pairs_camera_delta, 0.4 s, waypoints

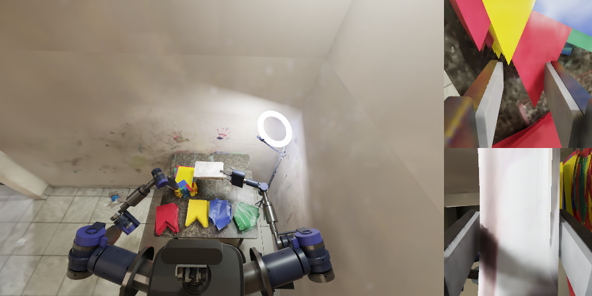R -3 184 1300, -94 -26 24, 0 68 73, 41. L -358 287 1325, 8 47 88, 89 37 -28, 25. Camera 1356, 2 -63 -78

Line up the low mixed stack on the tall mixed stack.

R: position x=+2 y=-5 z=-4 rotation rx=+0.4 ry=-0.2 rz=+0.4 grip=-41 | L: position x=-1 y=-1 z=+5 rotation rx=+0.0 ry=+1.1 rz=+1.3 grip=-25
